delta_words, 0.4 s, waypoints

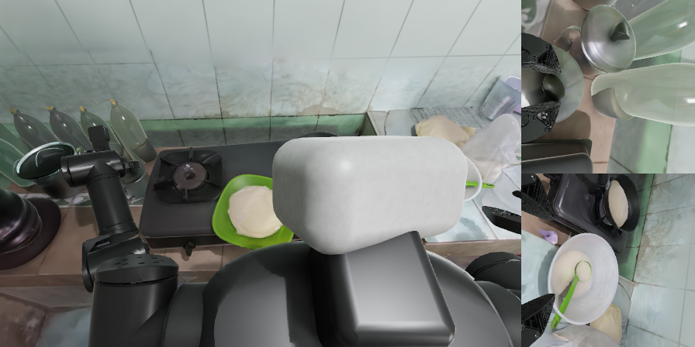R 534 510 299, -31 59 75, 92 -2 39, 92. L -500 772 594, -16 76 62, 97 0 25, 35. Camera 908, 0 81 59, 100 0 0

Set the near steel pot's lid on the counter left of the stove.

L left 3 up 30 near 15 tipaway 0 close 35
